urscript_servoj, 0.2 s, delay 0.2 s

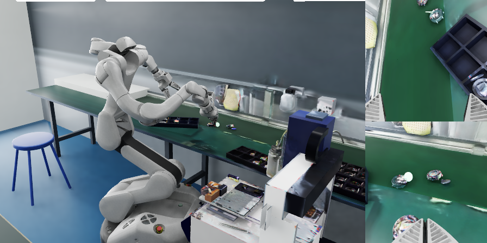R joints -25 -15 -55 -103 18 -61 42, 460 241 122, 8 73 -68, 100 -9 1, 2. L joints 171 -15 -68 -167 -13 20 -32, 115 504 163, 54 28 -79, -31 -81 -50, 119. Camera 921 -1608 806, -32 88 -34, 94 34 0
servoj([-0.4359, -0.2630, -0.9540, -1.8038, 0.3154, -1.0722, 0.7268]) # right
rq_move(250) # right
servoj([2.9930, -0.2579, -1.1942, -2.9194, -0.2333, 0.3573, -0.5596]) # left
rq_move(3) # left

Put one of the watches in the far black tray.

servoj([-0.4623, -0.0994, -1.0876, -1.8674, 0.2877, -1.1388, 0.6564]) # right
rq_move(255) # right
